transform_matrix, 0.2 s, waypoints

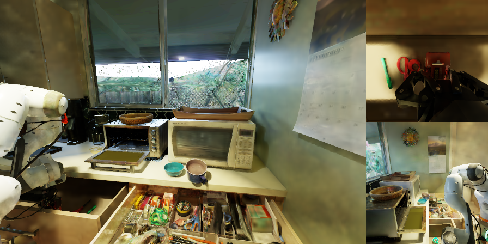R 246 399 44, -1 -2 -100, -35 94 -1, 57. Camera 25 -580 689, 86 48 -19, 49 -87 0
matrix: -0.937 -0.349 -0.011 0.246 -0.349 0.937 -0.018 0.399 0.017 -0.013 -1.000 0.044; gripper: 0.057

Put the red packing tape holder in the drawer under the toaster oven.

matrix: -0.936 -0.352 -0.003 0.250 -0.352 0.936 0.000 0.414 0.003 0.001 -1.000 0.034; gripper: 0.018
